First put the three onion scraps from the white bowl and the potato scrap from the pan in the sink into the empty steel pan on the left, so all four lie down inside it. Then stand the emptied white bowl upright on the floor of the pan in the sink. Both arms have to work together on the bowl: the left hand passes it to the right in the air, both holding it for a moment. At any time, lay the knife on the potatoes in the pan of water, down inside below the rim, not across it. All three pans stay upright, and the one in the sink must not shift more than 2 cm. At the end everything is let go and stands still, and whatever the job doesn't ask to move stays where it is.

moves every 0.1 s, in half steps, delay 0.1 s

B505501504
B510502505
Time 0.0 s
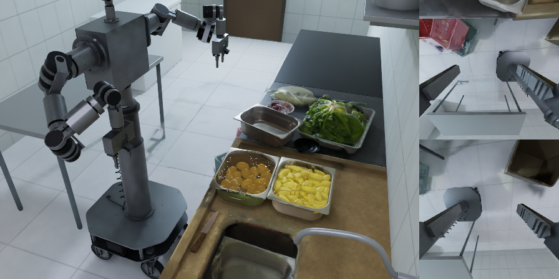C535 R409737552500600499458499409077e361693525 L515713747500600500461500408078e501668801 E500554

B514503506
B518504507
B519505507
B519506507
B519506507
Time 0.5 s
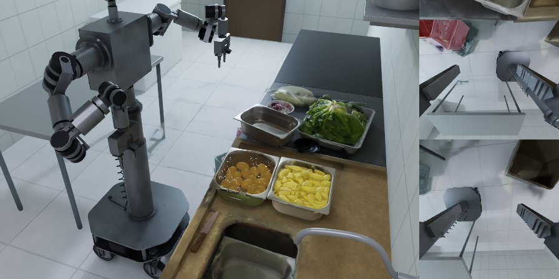C535 R415737551500600499459499409077e367693524 L519713748500600500462500407078e503668801 E500554

B519506507
B519506507
B519505507
B519505507
B519505507
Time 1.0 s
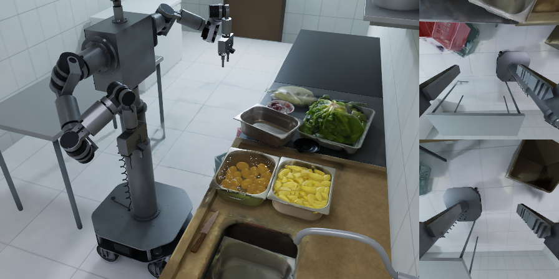C535 R423737551500600499461499408077e375693523 L523713749500600500463500407078e507668802 E500554

B519506507
B520506507
B520506507
B520506507
B519505507
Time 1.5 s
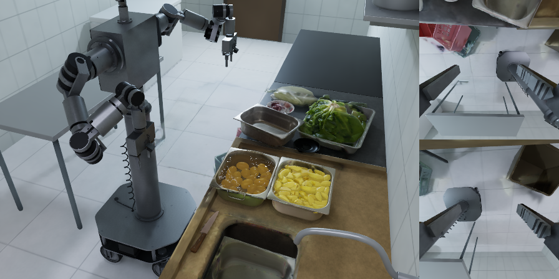C535 R432737550500600499462499407077e384693522 L529713750500600500465500406078e512668803 E500554

B519505508
B519505507
B519505507
B519506507
B519506507
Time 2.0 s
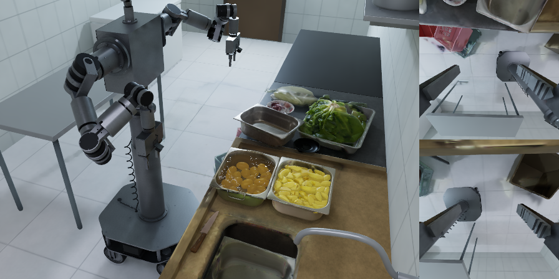C535 R440737550500600499464499407077e393693521 L534713752500600500467500406078e516668805 E500554

B519506507
B519506507
B520505508
B520505508
B520505507
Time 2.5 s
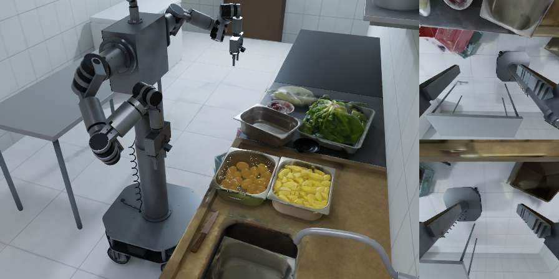C535 R449737550500600499465499406077e402693520 L539713753500600500468500405078e520668806 E500554

B519505507
B519506507
B519506507
B519506507
B519506507
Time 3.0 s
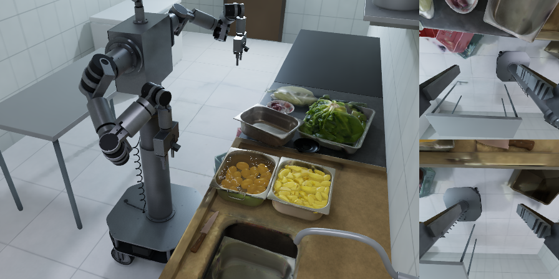C535 R456737550500600499467499406077e410693519 L543713755500600500470500405078e524668807 E500554

B519505507
B519505507
B520505507
B520505507
B520506507
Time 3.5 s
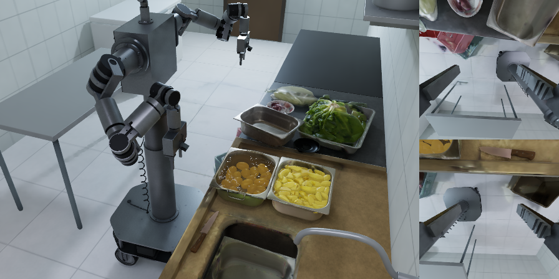C535 R465737550500600499468499405077e419693519 L548713756500600500471500404078e528668808 E500554

B519506508
B519506508
B519505507
B519505507
B520505507
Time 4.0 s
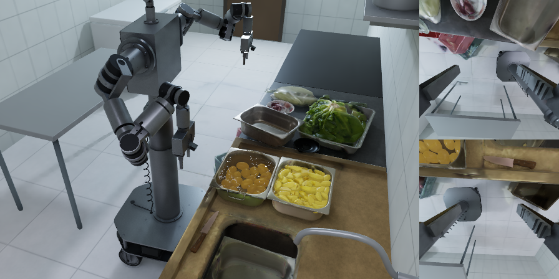C535 R474737551500600499470499405077e429693518 L554713758500600500473500404078e532668810 E500554

B520505507
B520506507
B519506507
B519506507
B519505507
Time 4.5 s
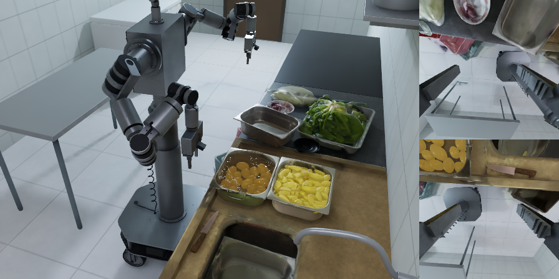C535 R482737551500600499472499404077e438693518 L559713760500600500475500403078e536668811 E500554

B519505507
B519505507
B520505508
B520506507
B520506507
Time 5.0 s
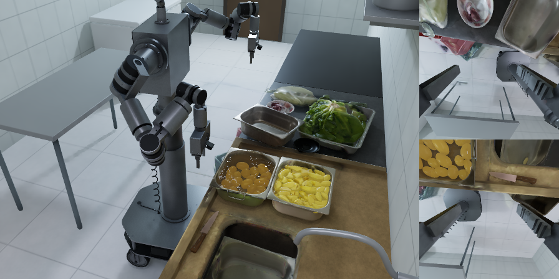C535 R491737552500600499473499404077e447693518 L563713762500600500476500403078e540668813 E500554

B520506508
B519505507
B519505507
B519505507
B519505507
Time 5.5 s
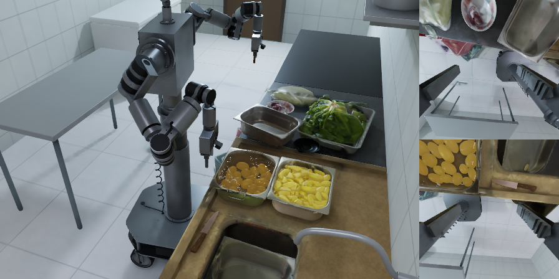C535 R499737553500600499475499403077e456693518 L568713764500600500478500402078e544668814 E500554

B519506507
B519506507
B519506508
B520505507
B520505507
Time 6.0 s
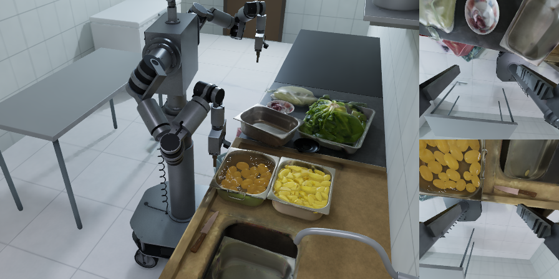C535 R507737554500600499477499403077e465693518 L573713766500600500480500402078e548668816 E500554

B520505507
B520505507
B519505507
B519505507
B519506508
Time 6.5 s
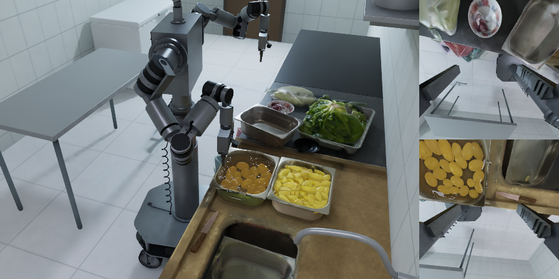C535 R515737555500600499478499402077e473693519 L577713768500600500481500402078e552668818 E500554

B519506507
B520506507
B520505507
B520505507
B520505507
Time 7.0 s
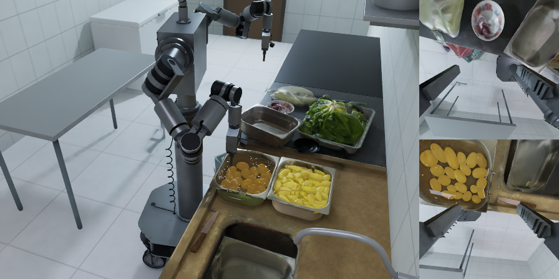C535 R524737556500600499480499402077e482693519 L583713771500600500483500401078e556668820 E500554

B519505507
B519505507
B519505507
B519506508
B519506508
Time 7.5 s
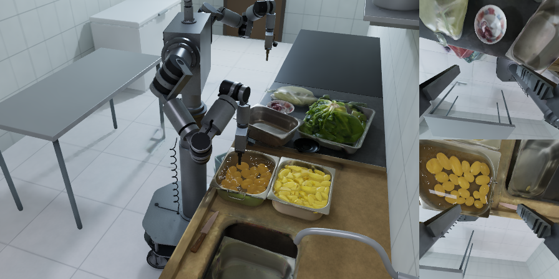C535 R532737557500600499482499402077e491693520 L587713773500600500484500401078e560668821 E500554

B520506507
B520505507
B520505507
B520505507
B519505507
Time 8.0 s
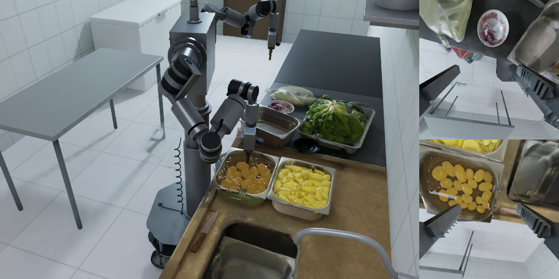C535 R541737559500600499483499401077e500693521 L592713775500600500486500401078e564668823 E500554

B519505507
B519505507
B519505507
B520506507
B520506507
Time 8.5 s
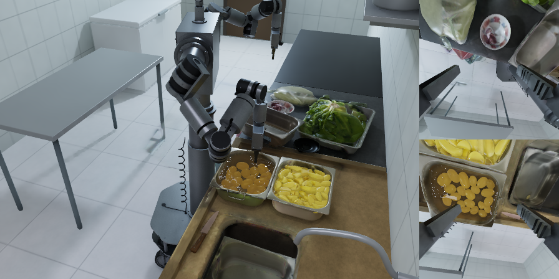C535 R549737561500600499485499401077e509693522 L597713778500600500488500401078e568668825 E500554

B520506507
B520505507
B515504505
B510503504
B505502502
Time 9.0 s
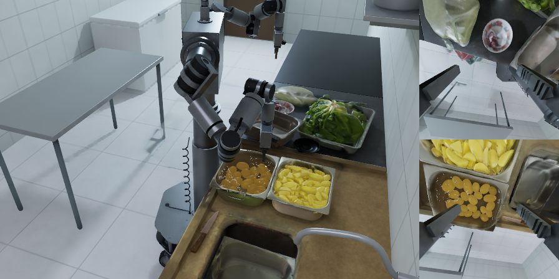C535 R557737562500600499486499401077e517693523 L601713780500600500489500401078e571668827 E500554

hold
hold
hold
R498504498500502500500e498498498
R493512495500508504500e491494491
R487524487501516506500e482486482
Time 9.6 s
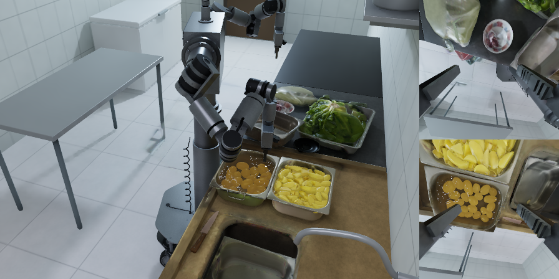C535 R557738562500600499486499401077e518693523 L601713781500600500490500401078e572668828 E500554

R480536480501522508500e469480473
R471548471501530512500e460474468
R460558464502540514500e452468465
R449566455500546516500e444462462
R440570444500552516500e440456462
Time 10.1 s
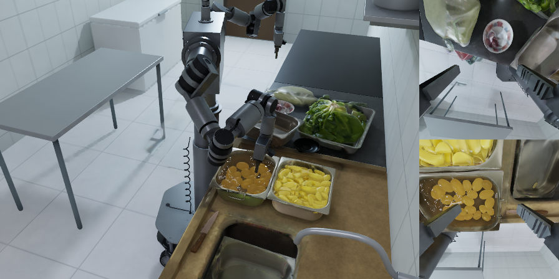C535 R550750556490599502459498409078e508686515 L601713781500600500490500401078e572668828 E500554

R431570435500560514500e432452465
R420570426498566514500e428450470
R411568419494570515500e429448475
R406562412491572513500e430446481
R400554408491574509500e428444486
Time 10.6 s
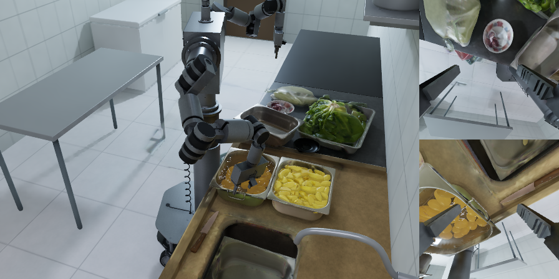C535 R532767540480598509419489443078e492674507 L601713781500600500490500401078e571668828 E500554

R395544405489574507500e429444492
R393534405487570505500e433448497
R394526411484566504500e438450501
R397516417484560504500e446456504
R410508427484550502500e452462507
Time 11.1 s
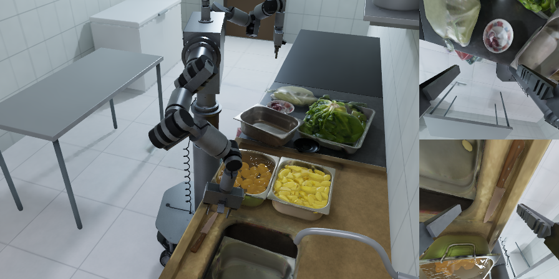C535 R502779514481597511403480512078e474660505 L601713781500600500490500401078e571668828 E500554

R427502439486542500500e461470508
R445500456490530499500e473476507
R467498473494518499500e484486504
R487500491498506500500e494494503
hold
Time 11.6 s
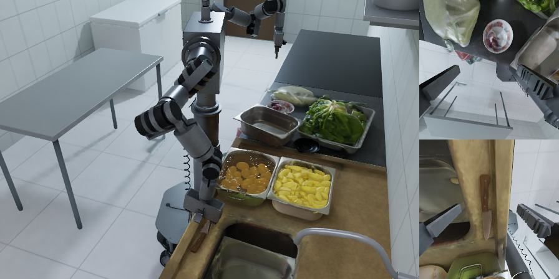C535 R487780502484598507411483541078e465653507 L602713781500600500489500401078e572668828 E500554

hold
hold
hold
R500512504498500496468
R501522506497498492468
R501526508497498492488
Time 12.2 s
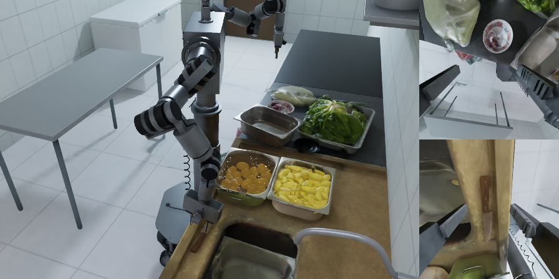C535 R487782502486599506411485542054e466653507 L602713781500600500489500401078e572668828 E500554

R501528508497498492500
R501528508497496492500
R501526508497498494500
R501526508497498494500
R501526508497498492500
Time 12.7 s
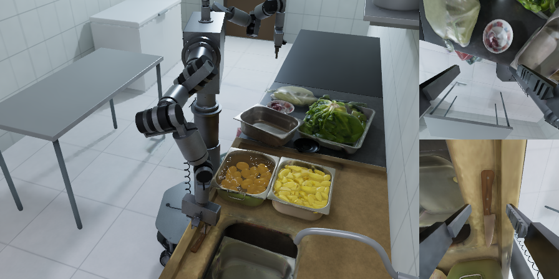C535 R488789503493600503410492542048e468656506 L602713781500600500489500401078e572668828 E500554

R501528506497496494500
R501528506
R500528504500498496500
R500528504
R500528504500496496500
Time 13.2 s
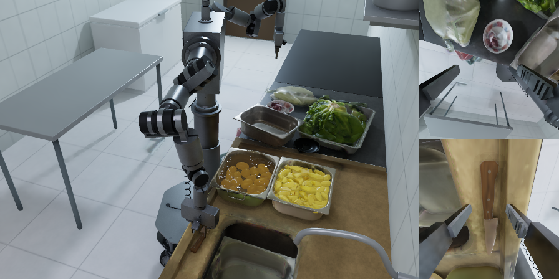C535 R488796505497600502409497542048e471660506 L602713781500600500489500401078e572668828 E500554

R503528506
R501528506500494496500
R500528504
R498524504
R500524500
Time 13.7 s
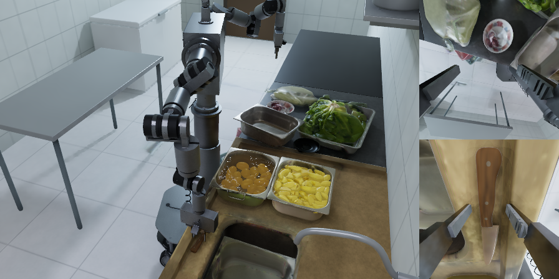C535 R488803506499600501409499541048e474665505 L601713781500600500490500401078e572669828 E500554

R500500500500500500500 B500500500
R500500500500500500500 L500496500
L500496500
hold
hold
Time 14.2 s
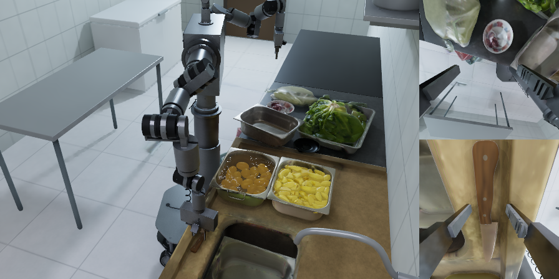C535 R488802507500600502409499542048e473665505 L602713781500600500490500401078e572670828 E500554

hold
R502500498500500500486
R504500498500498500486
R504502498500498500494
R504502496
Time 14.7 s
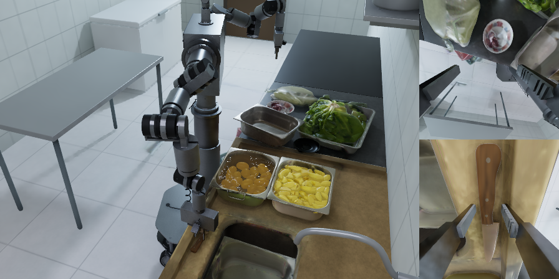C535 R488802507500600502409499541035e472664505 L602713781500600500490500401078e572670828 E500554

R504502496
R504502498498498500500
R504500498
R504500498
R502504498
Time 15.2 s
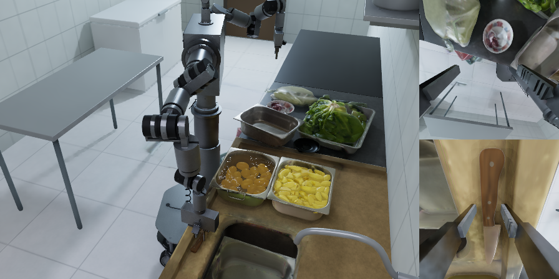C535 R489802505500600500409500541034e473665505 L602713781500600500490500401078e572670828 E500554

R500506498
R500506500
hold
hold
R502504500
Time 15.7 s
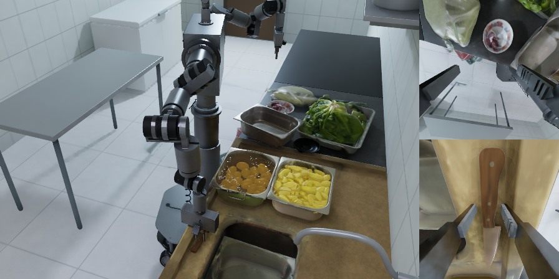C535 R489803505499600500408499540034e473665505 L602713781500600500490500401078e572670828 E500554

R502506500
R500506502
R500506502
R502504500
R500504500
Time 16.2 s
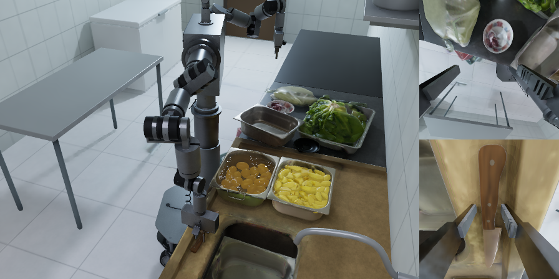C535 R489804505499600500409499540034e474666505 L602713781500600500490500401078e572670828 E500554

R500506500
R500506500
R500506500
R502504500
R502504502
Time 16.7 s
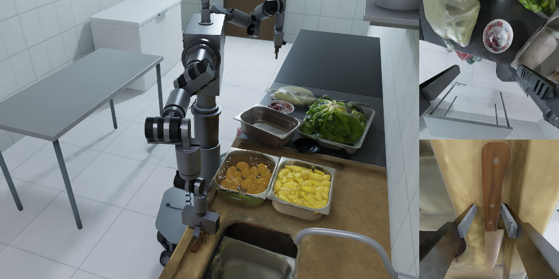C535 R489805505500600500409500540034e475667505 L602713781500600500490500401078e572670828 E500554

R500504502
hold
hold
hold
hold
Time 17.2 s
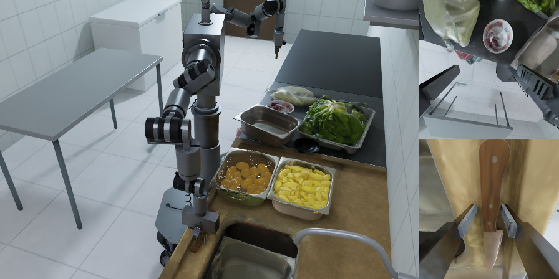C535 R489805505500600500409500540034e475668505 L602713781500600500490500401078e572670828 E500554

hold
hold
R500502498500500500466
R500502500500500500466
R500500500500500500479
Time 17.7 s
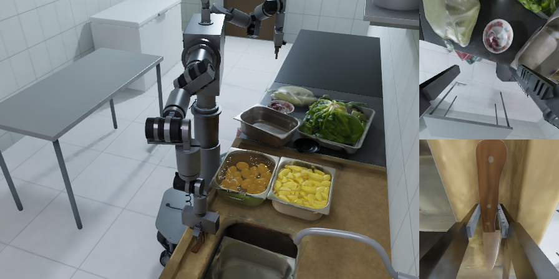C535 R489806505500600500408500540023e475667505 L602713781500600500490500401078e572670828 E500554

R500500500500500500479
R500502500500500500478
R500488500
R500472500
R508462485496502498490
R501460492500504504490
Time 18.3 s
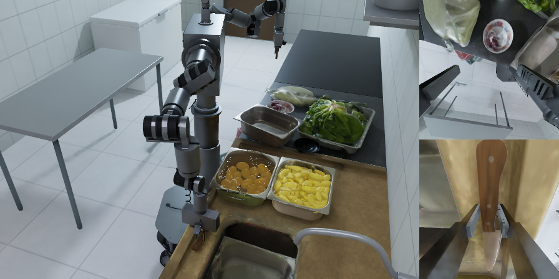C535 R490802505501600500408501539023e473664505 L601713781500600500490500401078e572670828 E500554

R491472507505504508490
R489446511507506511490
R496414502505502511490
R498402500505506511490
R504404502503502512490
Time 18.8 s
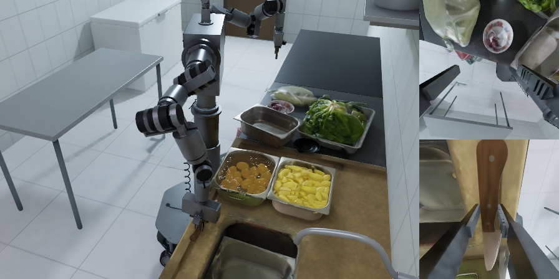C535 R488786506492600504408491539023e467654507 L601713781500600500490500401078e572670828 E500554

R507404509503502512490
R519414526504502514490
R533424543504502514490
R540436554505500511490
R543444560505500509490
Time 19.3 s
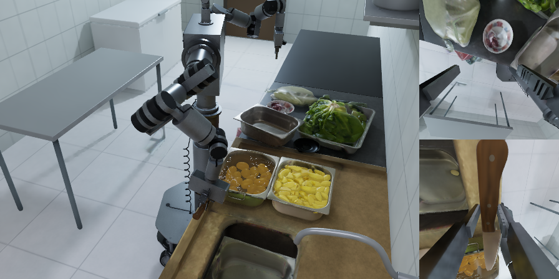C535 R493763513480598508411478539023e461647509 L602713781500600500489500401078e572670827 E500554

R547444563503500510490e523530489
R547444563503498510490
R524470536503498508490
R509494507
hold
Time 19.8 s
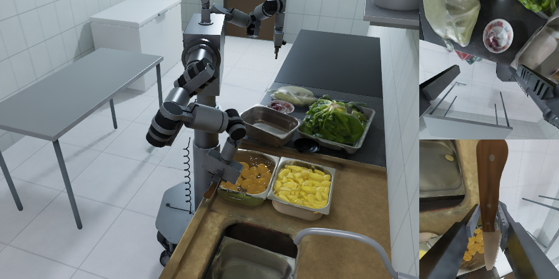C535 R502751527472595512412470538023e466654507 L601713781500600500490500401078e572670828 E500554

hold
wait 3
R504504502e504504500
R513512513e516518496
R527520527500498502490e533540492
R540528540e551560491
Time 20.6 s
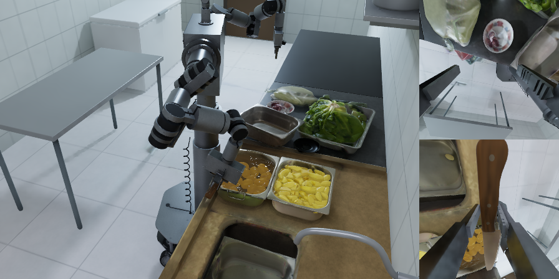C535 R504753529471595512413469538023e469658506 L601713781500600500490500401078e572670828 E500554

R554534555500498502490e566574495
R556538568e577588502
R563536580500498502490e584592513
R566532587e589594524
R565528595500500500490e588592535
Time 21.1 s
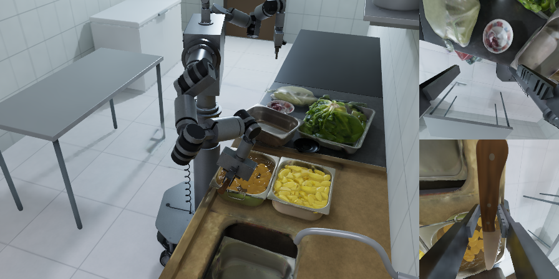C535 R516761543470595511413468538023e484676506 L602713781500600500490500401078e572670827 E500554

R563522598e583584545
R555516595500502498490e576576550
R548510589500504496490e562564551
R539506576e552552549
R527502559502502498490e536538538
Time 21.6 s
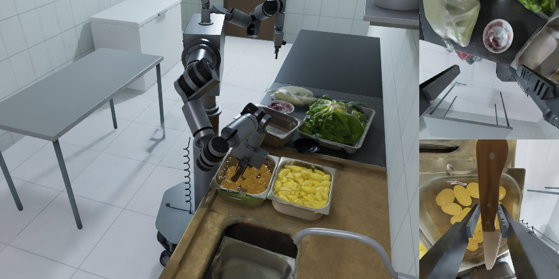C535 R533766569471595511414469540023e506697519 L601713781500600500490500401078e572670828 E500554

R514500535e519520522
R505500513e507508509
hold
hold
hold
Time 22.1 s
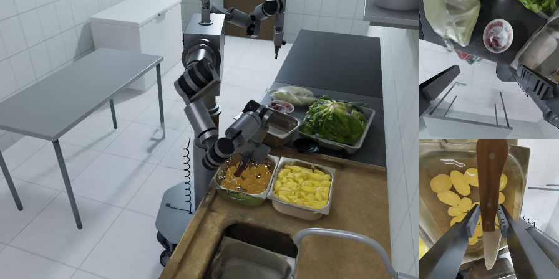C535 R536766575472595512414470541023e510702524 L601713781500600500490500401078e572670828 E500554

hold
R502514500497500494490
R504526502495500488490
R502528502495498488490
R502528502495498488490
R502526502497500490490
R502526502497500492490
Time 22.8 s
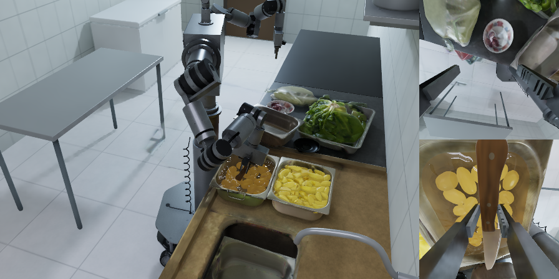C535 R538771576482598508411480541023e508704524 L601713781500600500490500401078e572670828 E500554

R502528502497500492490e481522510
R500530502497498492490e477524512
R500530502497500492490
R500530502497500492490
R500520500
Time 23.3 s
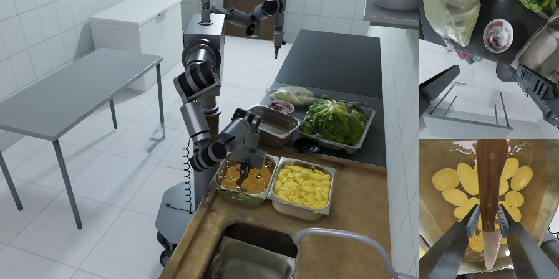C535 R538779576489599505410488542023e503708526 L601713781500600500490500401078e572670828 E500554

R498518500
R498524502
R496528502e487518513
R496528500e485520514
R496530502
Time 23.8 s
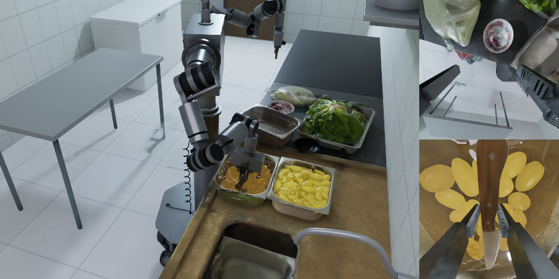C535 R538785576490599504410489542023e501710527 L601713781500600500490500401078e572670828 E500554

R498530502
R498516500
R498512500
R498518502
R498512500500500500518
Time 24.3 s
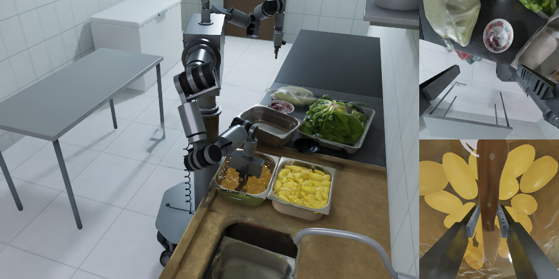C535 R538790577490599505410489542023e499712529 L601713781500600500490500401078e572670828 E500554

R498502500500500500518
R500500500500500500511
hold
hold
hold
